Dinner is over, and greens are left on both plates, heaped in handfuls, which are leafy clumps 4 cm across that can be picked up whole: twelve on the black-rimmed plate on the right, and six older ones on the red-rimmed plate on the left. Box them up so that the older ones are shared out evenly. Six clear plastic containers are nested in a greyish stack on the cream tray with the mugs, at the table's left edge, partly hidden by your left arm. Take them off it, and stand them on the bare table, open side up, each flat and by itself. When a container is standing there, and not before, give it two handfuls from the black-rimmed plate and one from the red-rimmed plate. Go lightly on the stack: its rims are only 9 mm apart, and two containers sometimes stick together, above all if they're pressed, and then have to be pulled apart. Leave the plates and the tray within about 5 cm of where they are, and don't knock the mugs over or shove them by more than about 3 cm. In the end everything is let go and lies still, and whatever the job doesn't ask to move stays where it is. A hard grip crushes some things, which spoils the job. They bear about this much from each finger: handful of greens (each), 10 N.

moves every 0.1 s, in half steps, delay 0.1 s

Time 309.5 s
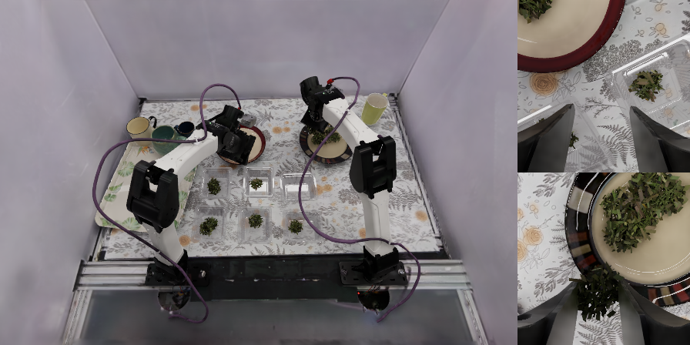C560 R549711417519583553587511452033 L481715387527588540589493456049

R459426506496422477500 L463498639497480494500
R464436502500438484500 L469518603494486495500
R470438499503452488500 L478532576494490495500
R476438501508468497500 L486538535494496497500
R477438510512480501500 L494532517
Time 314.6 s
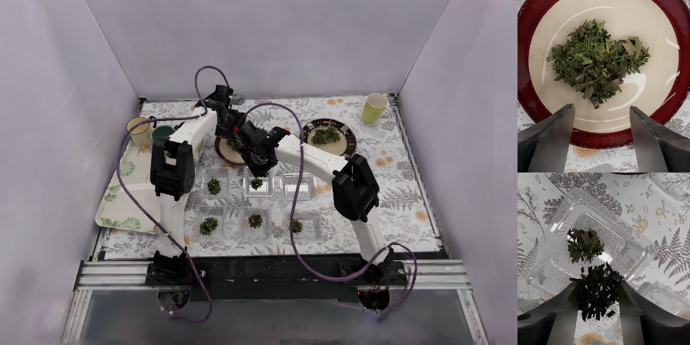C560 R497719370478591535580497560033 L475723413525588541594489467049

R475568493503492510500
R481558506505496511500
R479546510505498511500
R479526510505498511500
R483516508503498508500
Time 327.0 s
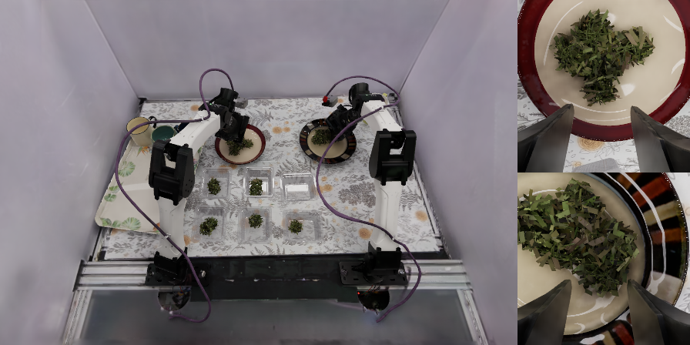C560 R574734423460585533566502575050 L474722410517588545594499466051

R502538502
R502528502
R502530498500498498495
R504530498498498496495
R504530496498500496494
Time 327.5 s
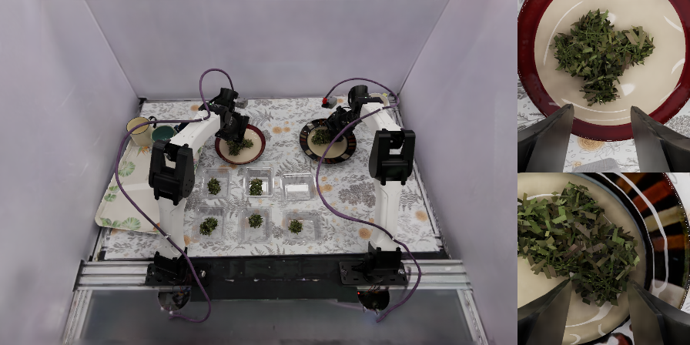C560 R573736424459585534565502576047 L474722410517588545594499466051

R505530494498500498494
R505528494498500498494
R505526492496500496494
R509524491494502495494
R511522489495502493494
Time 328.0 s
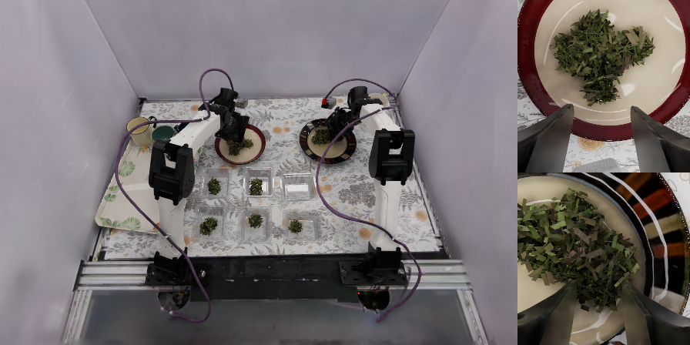C560 R573737425457583535564501577037 L474722410517588545594499466051

R509522489493502493494
R509520489493502493494
R509518489492502495495
R507516489492502495507
R507514489492502495500
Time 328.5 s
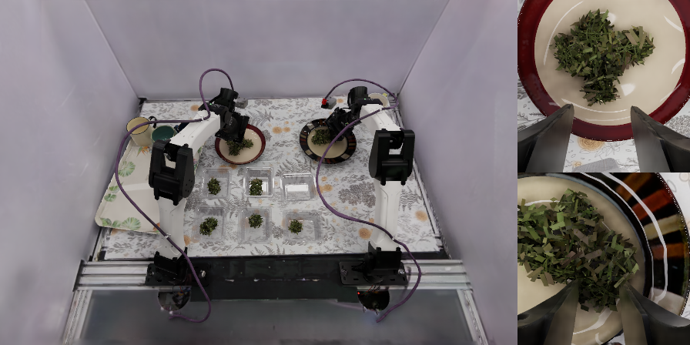C560 R573737425457583535564501577035 L474722410517588545594499466051

R507512489492502495500
R507510489494502495500
R509510489492502495500
R509494491496502496500
R509478495500502496500
R508442499509502495500
R508408501517502496500
R502364502527502495500
R493322507537502496500
R450308501532522501500
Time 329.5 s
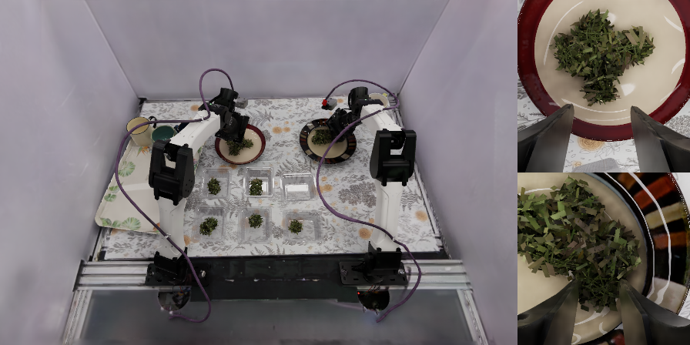C560 R574736423460584535565499576035 L474722410517588545594499466051

R409308490523542506500
R368336472511562511500
R337364461502572516500
R354390456498574518500
R386400460496574518500
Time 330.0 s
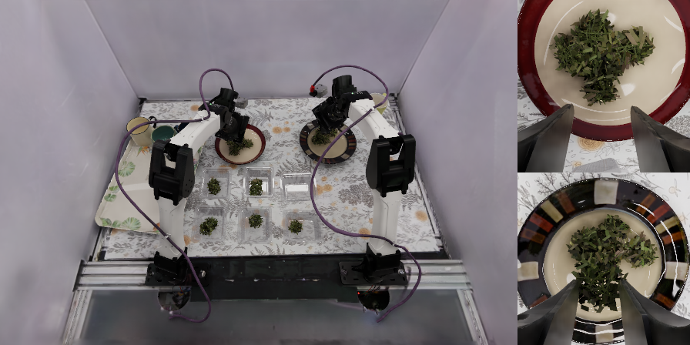C560 R557717418473584547580493559035 L474722410517588545594499466051

R428398474502562516500
R454394493510550515500
R474410501513534513500
R480420500511522511500
R479422506513512511500
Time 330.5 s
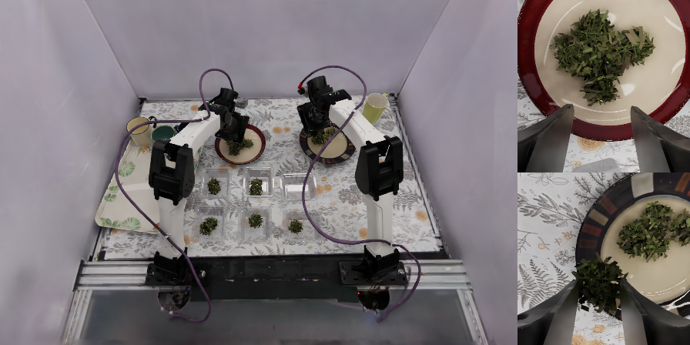C560 R546713413485587547594497535035 L474722410517588545594499466051

R477422508515506512500
R475428507517504512500
R475430507515502510500
R477432508515500510500
R483438508515500508500
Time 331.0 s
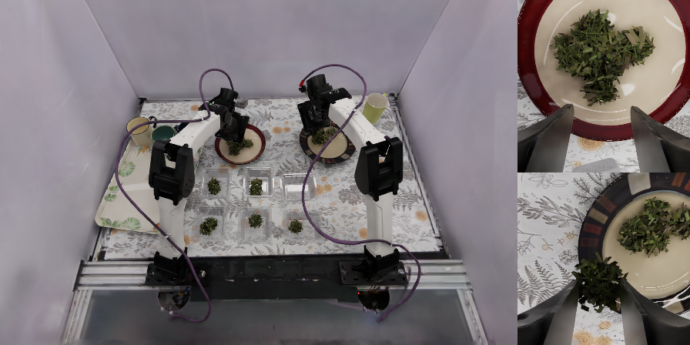C560 R545710413486586548595498530035 L474722410517588545594499466051

R492456503510500505500
R498474500506500505500
R500490500
hold
R500508500
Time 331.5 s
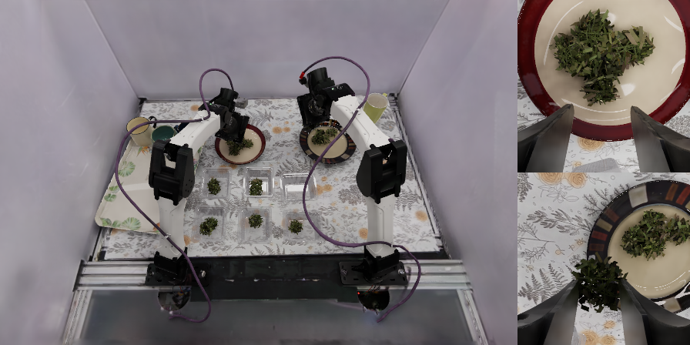C560 R543703413484583554596500529035 L474722410517588545594499466051

R502508500
R502508500
R502508500
R500508500
R498508498
R498508498
R498506500
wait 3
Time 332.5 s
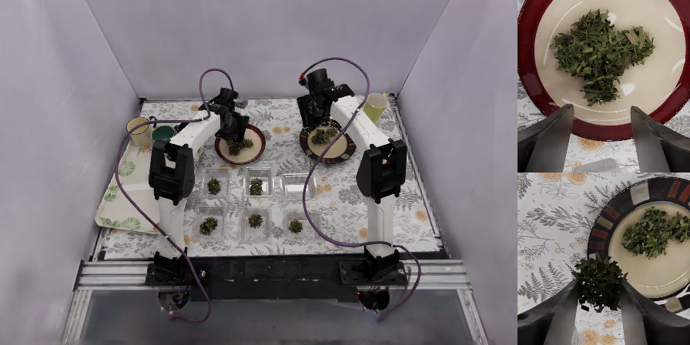C560 R543704413484583553596500529035 L474722410517588545594499466051

R491502489500496498500 L498512500
R483504474500494498500 L498526500
R461510436498486498500 L496548498
R438508403498480498500 L494568497
R416502379500472498500 L494574495
R407498372504470498500 L496566500
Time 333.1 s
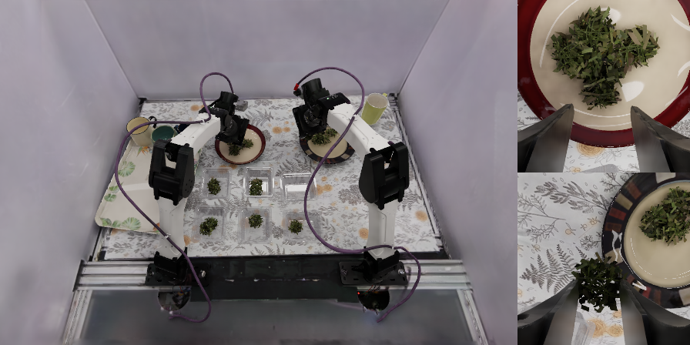C560 R538708402482586548593500536035 L474726410517588545594499466051

R409502370502472498500 L500560504
R415512370500474498500 L500558502
R419518373498476496500 L500556502
R421522373498478496500 L498552498
R423522371499480494500 L498542498
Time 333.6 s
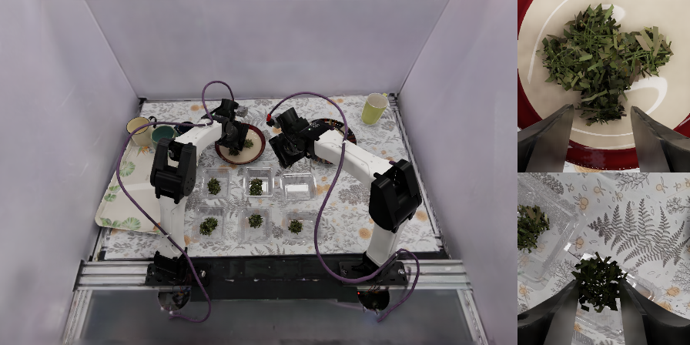C560 R521709377471586542583500556035 L474733410517587546594499466051

R423520371499482494500 L498532496
R425520371499482494500 L498526496498500502495
R425522371499482494500 L497526494498500502495
R429524374499484494500 L497526492498500502494
R431526376499484494500 L497524492496500502494
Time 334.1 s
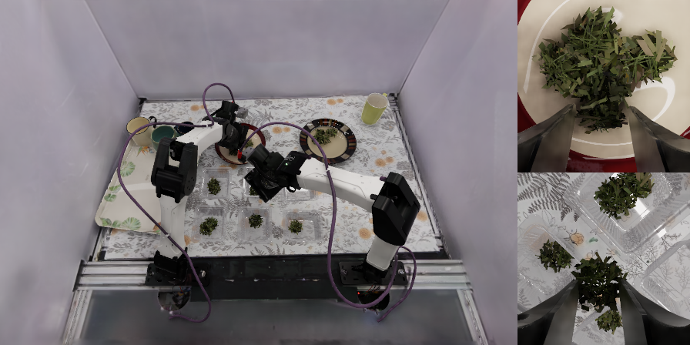C560 R501712346464588532567501574035 L474736411517587546594499466046

R448546404499490494500 L499516494498500502495
R463570432501496492500 L500508498498500500494
R485600470501504490500 L500506498498500500494
R498618496501508490500 L500506496498500500494
R503604510503510492500 L500506496498502500494
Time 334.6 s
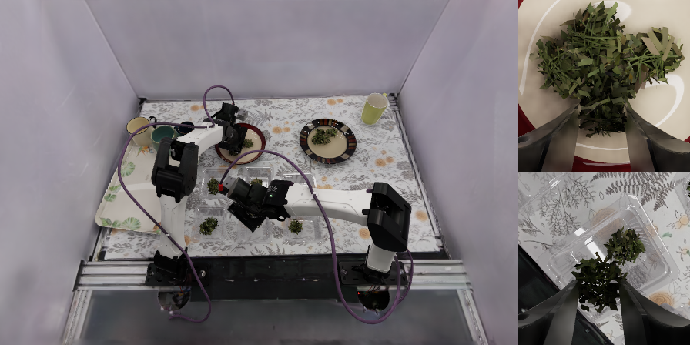C560 R491720327461588526558502581035 L473738410517587546594500467037

R501578514505508494500 L501506494498502500494
R494544515506508499500 L501504494498502500495
R494528515504506498500 L503504494498502500495
R503526512503506494514 L501502494498500500507
R507528509503506492512 L501502494
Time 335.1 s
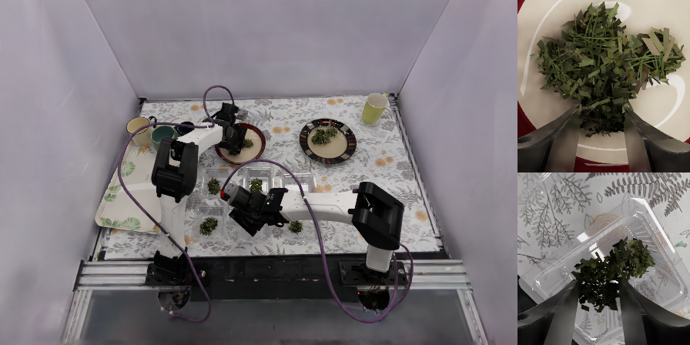C560 R490728327460588526559502581036 L473738411516587546594500467036

R512528505501506490509 L501502494
R512528505501506490500 L501500494
R513510507501506490500 L502484498500502498500
R512484505501504492500 L502466500504502496500
R510424505 L504426504515502494500
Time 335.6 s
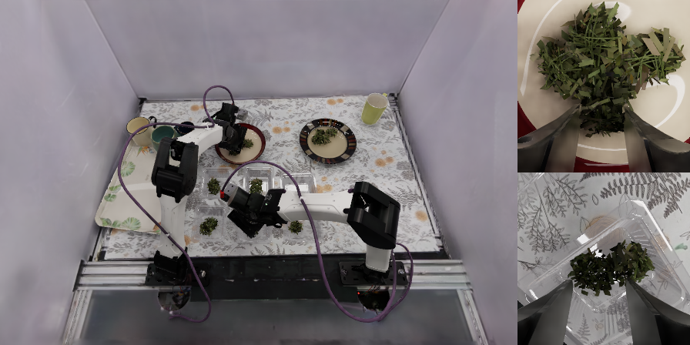C560 R491731328463589527560501580047 L473738411516587546594500467036

R507374507 L505388507523500492500
R535368548506522501500 L517346508529500489500
R575390586510542501500 L532306517540500486500
R622434619510560497500 L569324511525500491500
R636462639511568495500 L598356502509498495500
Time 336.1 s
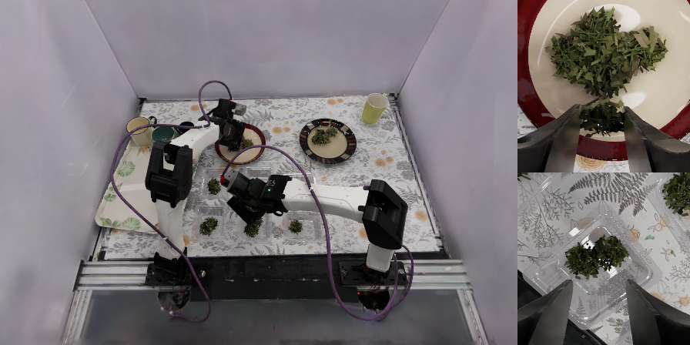C560 R494716335465588533568500573047 L474726410519583552594500467036

R635482635511568495500 L599396496500498500500
R633490629510568497500 L576446484492496503500
R627488628512568499500 L524488478487492507500
R625482634516568502500 L495490489491488505500
R618480637518568502500 L488474501500488502500
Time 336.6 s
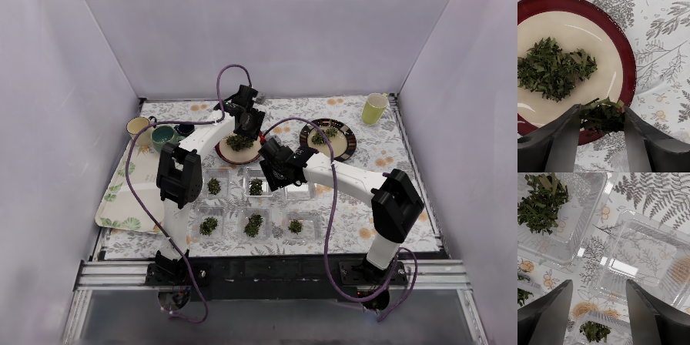C560 R516715360484587547591495541047 L491714409523583551592498462036

R614482641518566502500 L493456509508490499500
R609484644518566502500 L496452516510492497500
R607482650520568502500 L498452518512492497500
R609478650520568502500 L498454516510494497500
R611476650520570502500 L499466510508496499500
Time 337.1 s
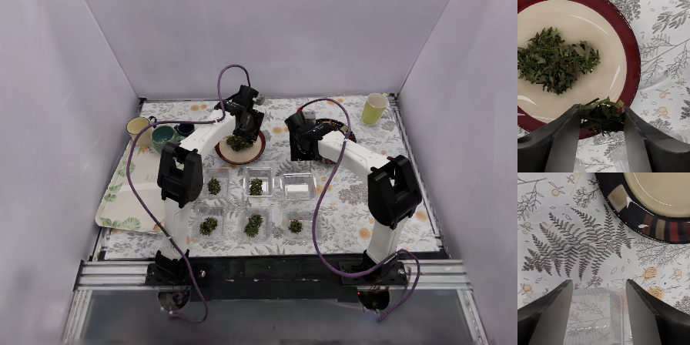C560 R539716385507583555600493499047 L490715408520585549593499465036

R613478647520570500500 L498476504
R618482639516570498500 L498484500
R616490623512570497500 L498488500
R613496610510568497500 L500488500
R594516580506554497500 L502486500
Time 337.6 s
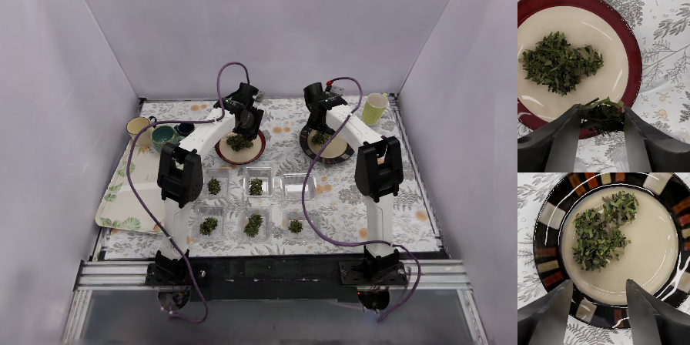C560 R558715416529577557590498457047 L490712409518584551594500466036

R575532552500540496500 L502488500
R548538519496524496500 L502488500
R527530507496514496500 L502492500
R518510500498508496500
R516494502503506494500
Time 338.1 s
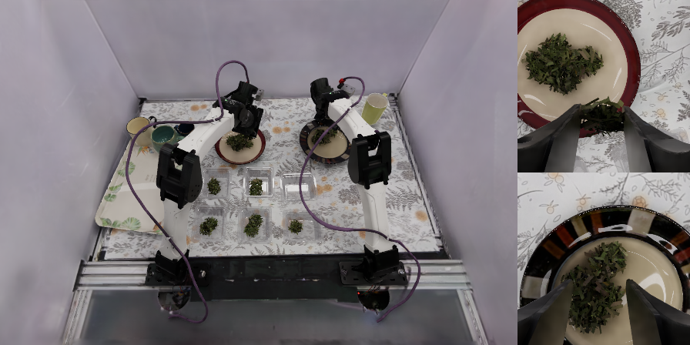C560 R569723429542576550578499437047 L490710409519583552594500466036

R516490502503504494500 L500504500
R516490500503504494500 L500504500
R514492499 L500504500
R514492499 L500504500
R512492499
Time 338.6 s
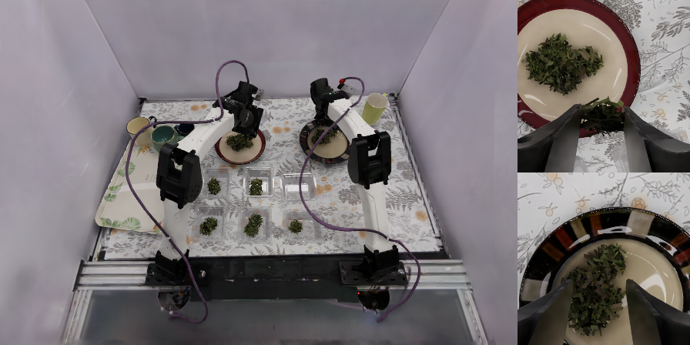C560 R570723429543575551577499436047 L490710409519583552594499466036

R510492499 L500504500
R508492499
R506494499
R504494498
R502494498
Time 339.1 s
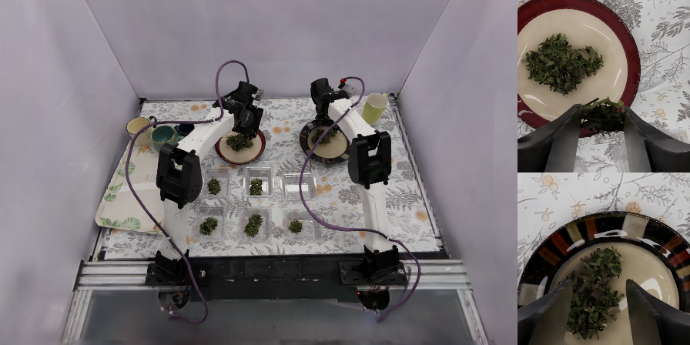C560 R571723429545574550576498435047 L490710409519583552594500466036

R498496498
R498496498
R498496498
R498496498
R498494498
R498494500
R498494500
R498492500
R500506502 L504506484498502500500
R504518502500500502500 L506508466498506502500
R506538505500502502500 L513516417494514503500
R509550511 L525512376491522505500
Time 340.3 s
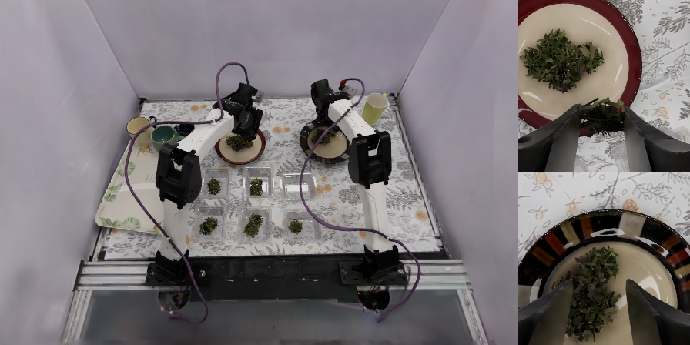C560 R571725428545575549576497435047 L488713407518584551594500466036

R506552515 L536506347492530503500
R504554515 L549502336492536503500
R500554516 L544520354492532501500
R497556514 L536542373492528503500
R497556512 L523574418492518501500
